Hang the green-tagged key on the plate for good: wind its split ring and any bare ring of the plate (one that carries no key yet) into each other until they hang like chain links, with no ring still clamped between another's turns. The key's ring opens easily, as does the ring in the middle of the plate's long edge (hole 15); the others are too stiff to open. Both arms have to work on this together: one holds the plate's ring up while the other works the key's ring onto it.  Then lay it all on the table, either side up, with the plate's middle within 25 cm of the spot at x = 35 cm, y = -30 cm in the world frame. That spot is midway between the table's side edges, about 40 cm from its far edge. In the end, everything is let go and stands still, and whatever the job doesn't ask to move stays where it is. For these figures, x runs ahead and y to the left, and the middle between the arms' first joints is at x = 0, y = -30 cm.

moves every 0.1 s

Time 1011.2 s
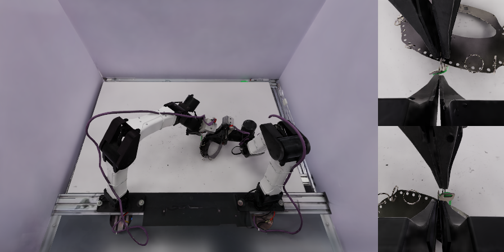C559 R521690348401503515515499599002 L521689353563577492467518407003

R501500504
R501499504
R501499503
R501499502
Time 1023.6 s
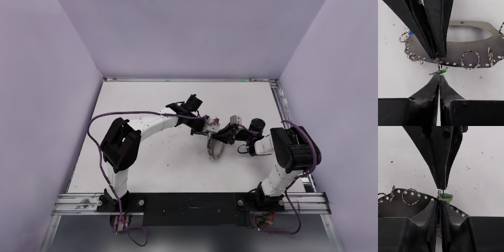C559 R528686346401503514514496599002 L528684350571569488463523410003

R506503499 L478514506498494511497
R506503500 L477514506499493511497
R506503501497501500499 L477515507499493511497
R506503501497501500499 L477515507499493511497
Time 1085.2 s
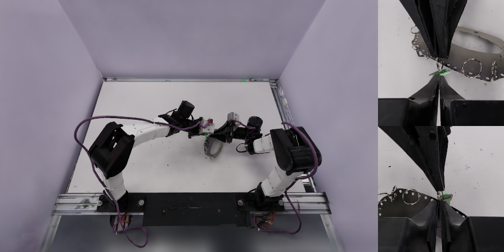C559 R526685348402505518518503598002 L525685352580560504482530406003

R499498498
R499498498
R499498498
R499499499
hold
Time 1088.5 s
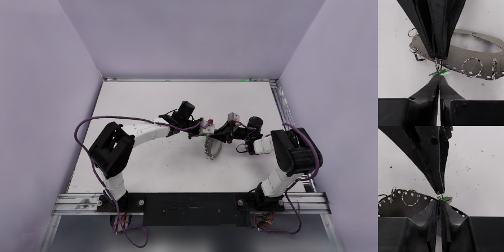C559 R526685347402505517517502599002 L526685351580560502481529406003

R503500500 L500499502
R503500500 L500499502
R503500500 L500499502
R503500500 L500499502
R503500500 L500500502
L500499502
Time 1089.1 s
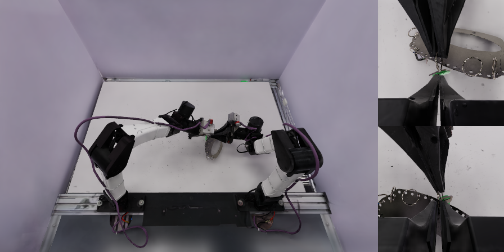C559 R526685347402505517517503599002 L526685351580560502481529406003

L500500502
L499500502
L499500503
L499500503
L499500503
R502499501 L499500502
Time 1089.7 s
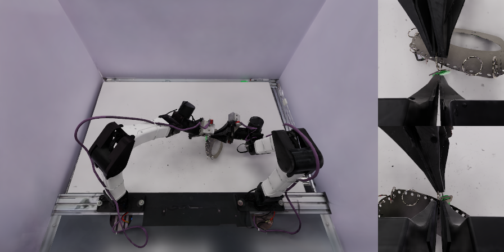C559 R527685347401505516517503599002 L526685351580560502481529406003

R504499501 L499500502
R503499502 L499500502
L500499503
R494501493498495501499 L502495507504499499497
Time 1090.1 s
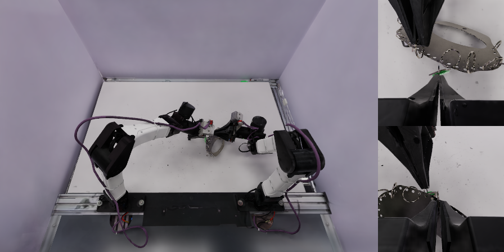C559 R530685350403506523523500597002 L525687349579562500480525405003

R492501491497494501499 L503494508504499498497
R492501490497494501499 L503494508504499498497
R493501491497494501499 L503494508504499498497
R494501492497495501499 L503494508504499498497
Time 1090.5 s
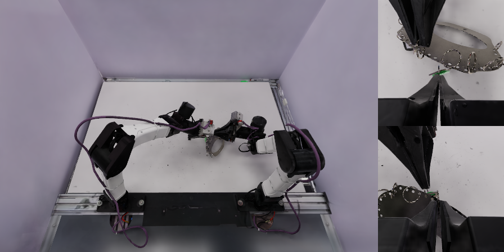C559 R530684350403505522522500598002 L525686350579561500480526405003

R495501492497495501499 L502495507504499498497
R496502493497496501499 L501496506503499499497
R498502496497498500499 L501498505
R499503498497499500499 L500499503
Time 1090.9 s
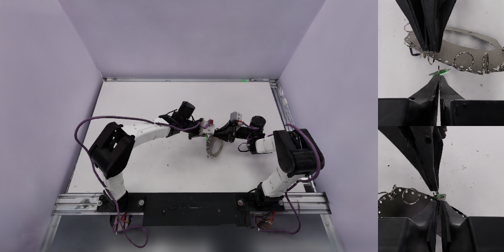C559 R528684349402505518518501598002 L526686351580560502481528406003

R500503499 L500499502
R500502500
hold
hold
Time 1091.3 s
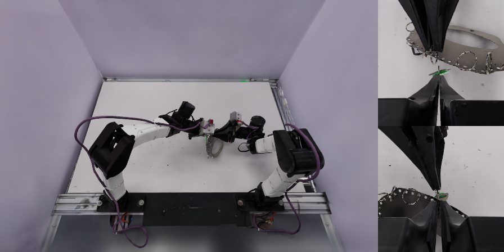C559 R528684348402505518518502598002 L526686351580561503481529406003

hold
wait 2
L498498501495497500497
L496498501490494499497
L495498501486492499497
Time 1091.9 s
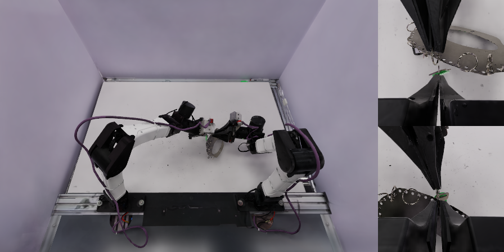C559 R528684348402505518518503598002 L526685351580560503483526405003

L494498499482491499497
L492498499480490499497
L491499498478490499497
L493501496482486498497
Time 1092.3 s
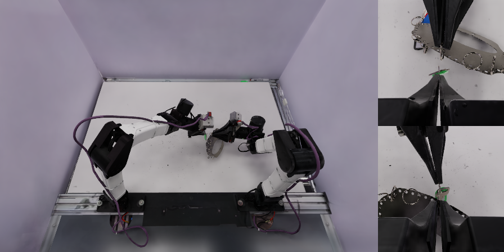C559 R528684348402505518518503598002 L524684353580560503494514401003

L496502494487482497497
L498502494492479497497
L498501496496476497497
L502495500499475496497
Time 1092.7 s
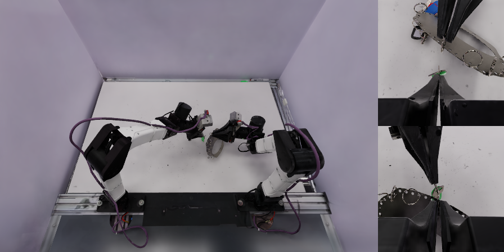C559 R528684348402505518518503598002 L523686352579560513512506401003

L504493502501474495497
L502494504501473495497
L500495505501472495497
L500495505502472495497
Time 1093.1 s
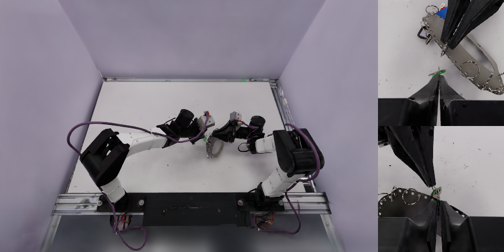C559 R528684348402505518518503598002 L524685352575558531534506406003

L499495506502471495497
L499495506502471495497
L498495506502471495497
L496495507502471495497
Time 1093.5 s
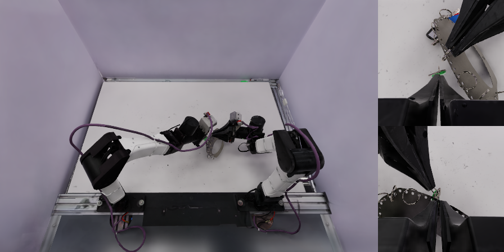C559 R528684348402505518518503598002 L525685352567556548554507416003

L496495506502471495497
L496496506502474496497
L498498505502477496497
L500500505502480496497
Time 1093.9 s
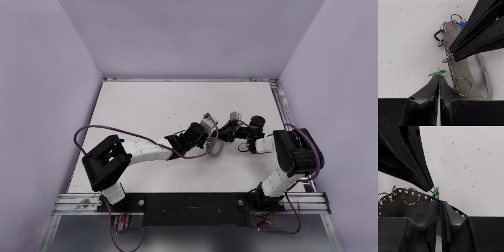C559 R528684348402505518518503598002 L525684352557554562570507429003

L502501505503481497497
L502501506502486497497
L502501506502490498497
L500500507501493498497
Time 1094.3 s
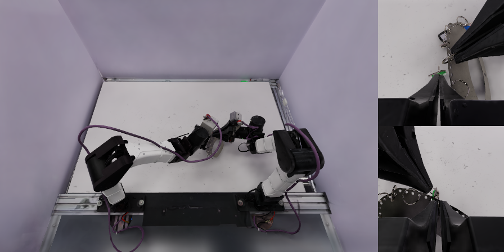C559 R528684348402505518518503598002 L525684352551553568577508437003

L501499506501494498497
L502500505501496498497
L502501504501496498497
L502502503
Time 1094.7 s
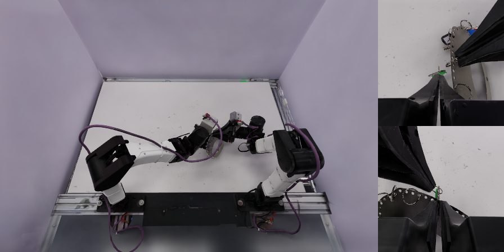C559 R528684348402505518518503598002 L525684354549552570579507439003

L502501501
L502499500
L502498500
hold
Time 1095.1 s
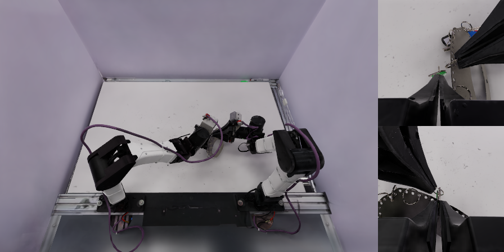C559 R528684348402505518518503598002 L526684354548551571580507441003

hold
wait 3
L501501500
L502501501
L503501501
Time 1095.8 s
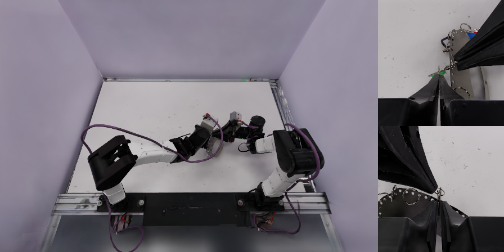C559 R528684348402505518518503598002 L526684354548551571580507441003

L503501501
L502502500
hold
L500502499
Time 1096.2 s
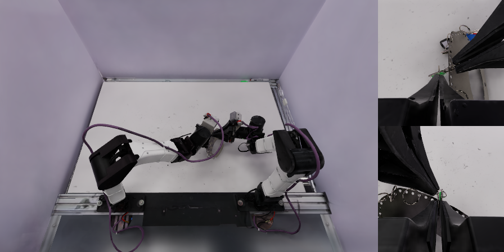C559 R528684348402505518518503598002 L527684354549551571580507441003

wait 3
L501502499
L502502499
L502502499
hold
hold
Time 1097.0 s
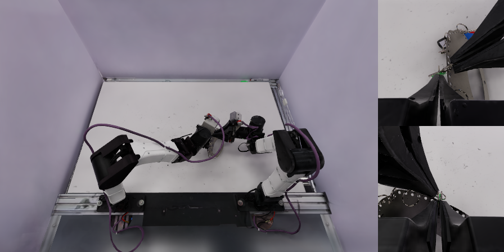C559 R528684348402505518518503598002 L527684354549551571580507440003

hold
hold
hold
L501500499
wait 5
L502500499
L502500499
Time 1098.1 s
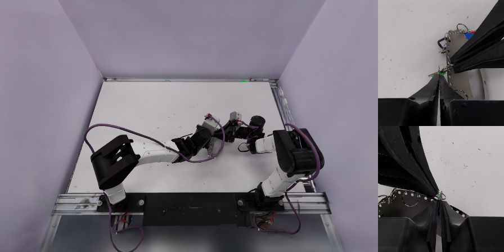C559 R528684348402505518518503598002 L527684354548551571580507441003

L502500499
L502500499
L502499499
L502499499
L502499499
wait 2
L502499499
L503499498
L503499499
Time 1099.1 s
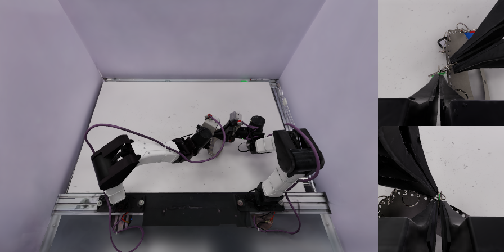C559 R528684348402505518518503598002 L527685354547551572581508441003

L503499499
L503498499
L502497499
L502497500
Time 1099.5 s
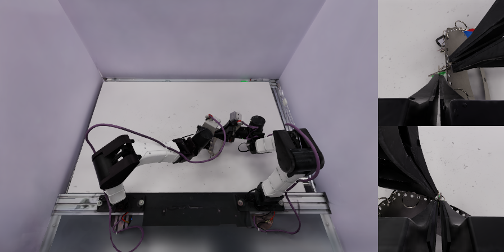C559 R528684348402505518518503598002 L528685354547552571581508441003

L502497500
L502497500
L502497500
L502497500
L502497500
L501497500
L502497500
L502497500
L502497499
L503497499
L503497499
L503497499
L503497499
L503497499
L503497499
L503497499
L503497499
L503497499
L503497500
L502497500
L503497500
L502498500
L502498500
L503498499
L504497499
L504497499
L504497499
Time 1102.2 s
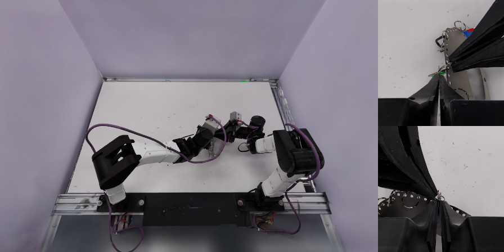C559 R528684348402505518518503598002 L528685354547552572581508442003

L504498499
L504498499
L504498499
L503498499
L503498499
L503498499
L503498499
L503498500
L503498500
L503498500
L503498500
L503497500
L503496500
L503496500
L502496500
L502497500
L502497500
L502496500
L502497500
L502497500
L502497500
L502497500
L502497500
L502497500
L502497500
L502497500
L502496500
L502495500
L502495500
L502496500
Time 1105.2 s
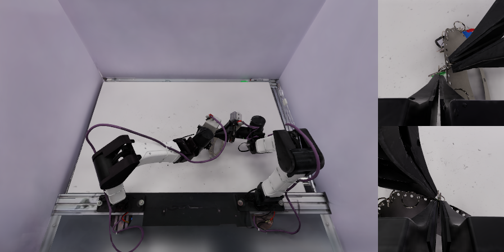C559 R529684348402505517517502598002 L528685354546552572581508442003

L502496500
L502496500
L502496501
L502496500
L502496500
L502496500
L502496501
L502496500
L502496500
L502496500
L502496500
L502495501
L502494501
L502494501
L502495501
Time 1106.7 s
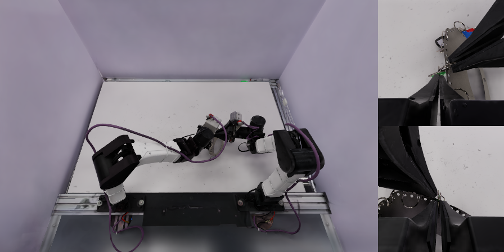C559 R529684348402505517517502598002 L528685354546553572581509442003

L502495501
L502495501
L502495501
L502495501
L502495501
L502495501
L502495501
L502495501
L502495501
L502495501
L502495501
L502494501
L502493502
L502493501
L502493501
L502493502
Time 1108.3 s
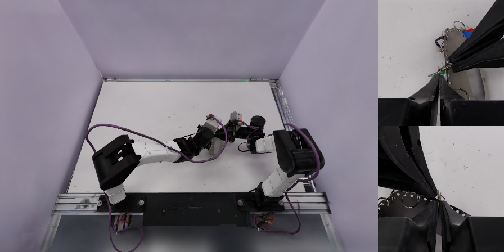C559 R529684348402505517517502598002 L528685354546553571581509442003

L502493502
L502493502
L502493502
L502493502
L502493502
L502493501
L502494502
L502493502
L502493502
L502493502
L501493502
L501493502
L501494502
L501493502
L501493502
L501493502
L501493502
L501494502
L501494502
L501493502
L501494502
L501494502
L501494502
L501494502
L501494502
L501494503
L500493503
L500494503
L500494503
L500494503
L500494503
L500494503
L500494503
L500493503
L500494503
L500494503
L500494503
L500494503
L500494503
L500493503
L500494503
L499494504
L499494504
L499494504
L499494504
L499494504
L499494504
L499494504
L499494504
L499494504
L499494504
L499494504
L499494504
L499494504
L499494504
L499494504
L498494505
L498494505
L498494505
L498494504
R499502499 L498494504
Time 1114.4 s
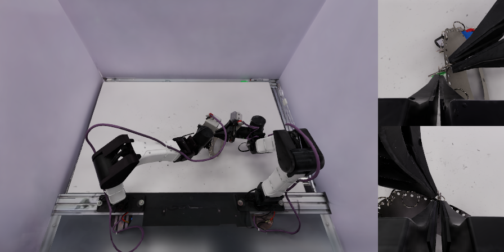C559 R529684349402505518518502598002 L528685354547553570580507441003

R499501498 L498494503
R499501498 L498494503
R499501498 L498494502
R499501498 L498494502
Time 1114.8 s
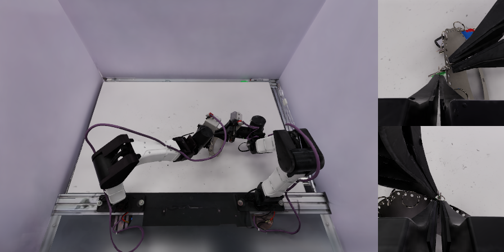C559 R529684349402505518518502598002 L528685354548553570580507440003

R499502498 L498495502
R499502497 L499496501
R499503497 L499497501
R499503497 L499497501
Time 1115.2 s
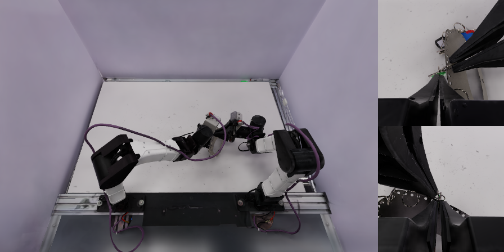C559 R529684349402504518518500598002 L528684354548553570580507440003

R499503497 L499497501
R499503497 L499498501
R499504497 L499498501
R499504497497500500499
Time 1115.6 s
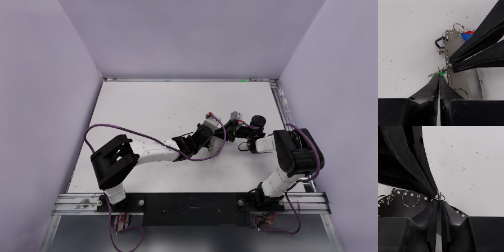C559 R529683349402504517517500598002 L528683354548552570580507440003

R499505497497501500499
R499505497496501500499
R500505497496501500499
R500506497497501499499
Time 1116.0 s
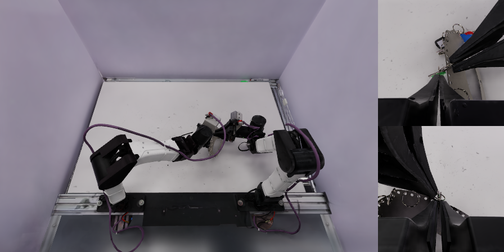C559 R529683349402504517517500599002 L528683354548552571580507440003

R500506497497501499499
R500505498 L500500501
R500504498 L500500500
R499499498 L499507498
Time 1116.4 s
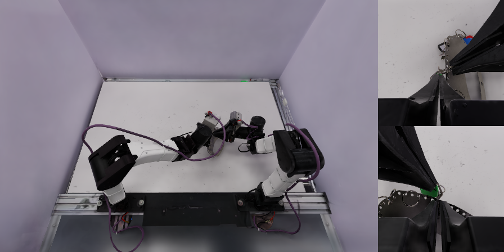C559 R529685350402506521521504598002 L528680355549549572581507441003

R499498496502497501499 L499510497498501503497
R499497496502497501499 L499511497497501503497
R499497496502497501499 L499511497498501503497
R499497497502497501499 L499511497498501503497
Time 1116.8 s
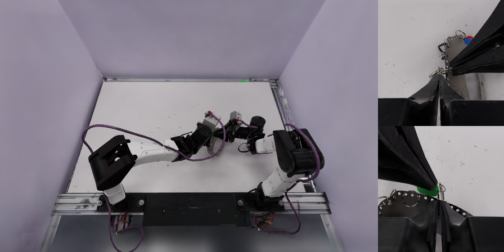C559 R529685349402506521522504598002 L528680355549549573581507441003

R499497497502497501499 L499511497498501503497
R499497497502497501499 L499510497498501503497
R499497497502497501499 L499510497498501503497
R499497497502497501499 L498510497498501503497
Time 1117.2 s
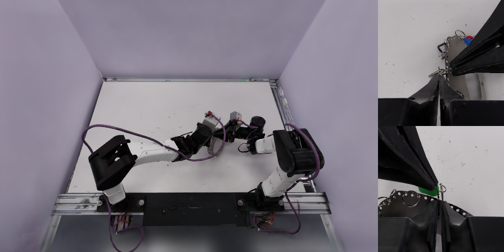C559 R529685349402506521521504598002 L528680355549549572581507441003

R499497498502498501499 L499509498498501503497
R499497498 L499509498498500503497
R499497499 L499509498498500502497
R499497499 L499508498
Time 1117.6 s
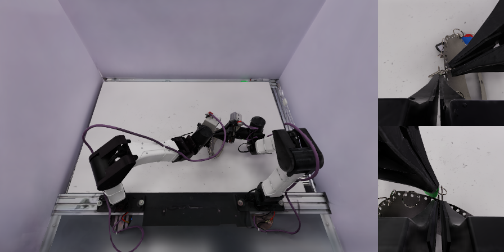C559 R529685348402505518519503598002 L528681354549550572580507441003

R500498501 L498506500
R500499503 L497505501
R500499503 L497504501
R500499503 L497504501
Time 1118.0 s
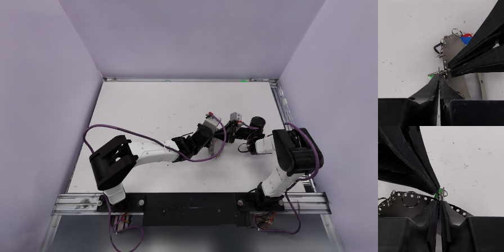C559 R529685348402505518518503598002 L529681354549550572580507440003

R500498503 L497504501
R500498503 L497504501
R500498503 L497504501
R500499502 L497504501
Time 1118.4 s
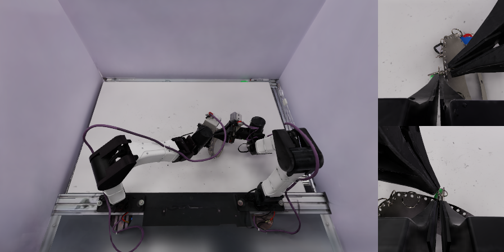C559 R529685348402505518518504598002 L529681354549550572580507440003

R500499502 L497504501
R500499502 L497504501
R500499502 L497504501
R500499502 L498504501
R500499502 L498504501
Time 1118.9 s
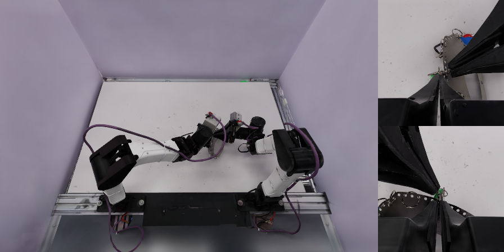C559 R529685348402505519519504598002 L529681354549550572580506441003

R500499502 L498503500
L497503500
L498503499
L497503499
L498503499
L495503501
L492503503
L490503504
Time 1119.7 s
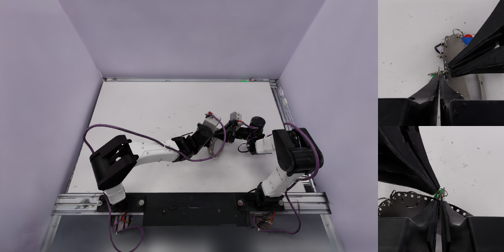C559 R528685348402505519519504598002 L529681355549550572581506441003

L489503504
L490503502
L488503503
L485503503500500503497
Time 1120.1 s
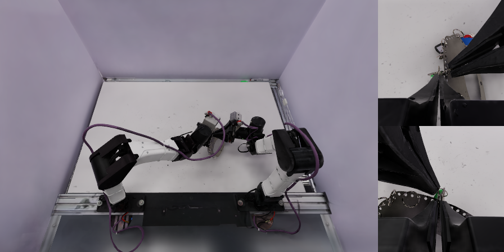C559 R529685349402505520520504598002 L529682355550550571580505440003

R500498499 L485503503500500503497
R500498498 L485503503500500504497
R500499498 L487501502501499504497
R500499498 L488499502502499504497
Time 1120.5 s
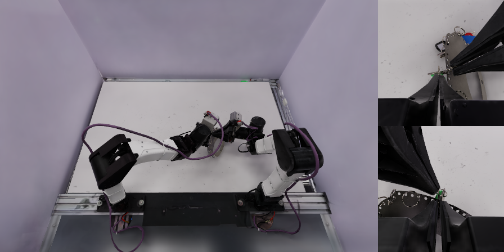C559 R529685349402505520520503598002 L528683355551551570579504439003

R500499498 L488499502502499504497
R500499498 L488499502502499504497
L489498503502499503497
R502501502 L491492505503498501497
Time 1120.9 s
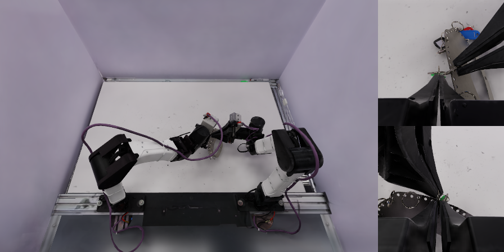C559 R528684347401504515515501599002 L526686354550554568578506438003

R504503506497504499499 L494488507504498500497
R504503507497505499499 L496488505503498499497
R504503507497505499499 L498491504502498499497
R504503507498504499499 L499496503
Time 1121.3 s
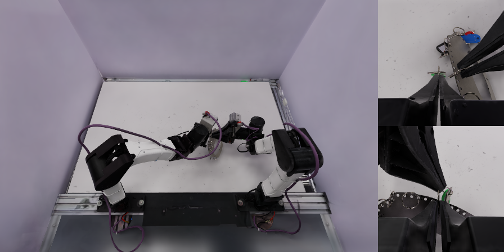C559 R527684347401504514515502599002 L525683355550552569578506438003

R503502505498503499499 L499499502
R502502504499503499499 L499500502
R502501503
R501501502
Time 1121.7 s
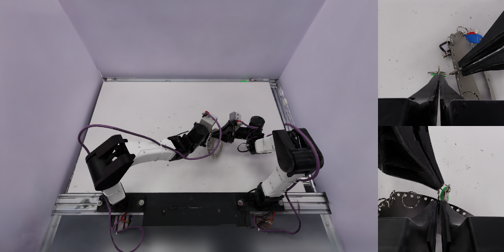C559 R528684348402505517517503598002 L525682356549551570579507439003

hold
hold
hold
hold
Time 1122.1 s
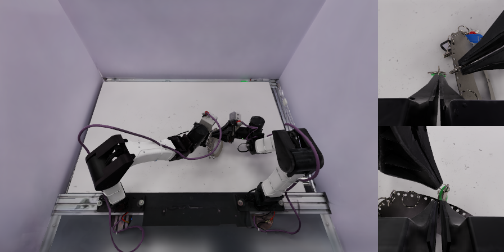C559 R528684348402505517518503598002 L525682356549551570579507440003

hold
L501500499498506499497
L501500499495511498497
L501500497493517498497
L502500494492521498497
L505498489492524497497
